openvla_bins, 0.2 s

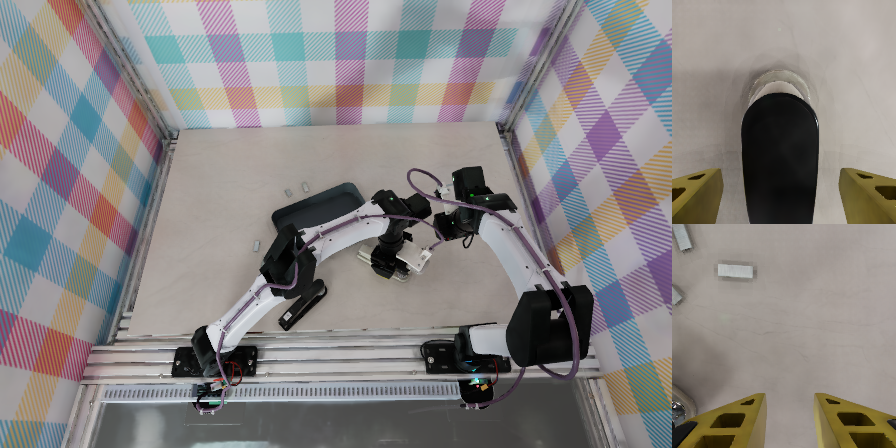R 283 11 945, -2 16 99, 97 -23 6, 23. L 152 103 986, 17 59 79, -52 73 -43, 60. Camera 951, -1 -50 -87

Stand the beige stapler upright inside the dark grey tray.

128 128 128 128 128 128 63 128 128 128 128 128 128 163
